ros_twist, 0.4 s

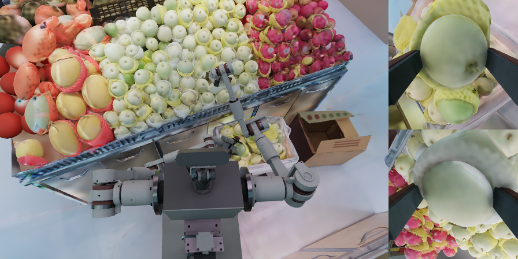R 694 -142 1145, 56 -20 -80, 38 92 3, 72. L 350 -249 879, 9 -65 -75, -74 46 -49, 70. Camera -199 24 2222, 46 0 -89, -3 -100 -2

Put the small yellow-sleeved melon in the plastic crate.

right_twist: {linear: {x: -0.034, y: -0.040, z: -0.074}, angular: {x: 0.16, y: 0.10, z: -0.09}}
right_gripper: {position: 0.050}
left_twist: {linear: {x: 0.000, y: 0.000, z: 0.000}, angular: {x: 0.00, y: 0.01, z: 0.00}}
left_gripper: {position: 0.050}
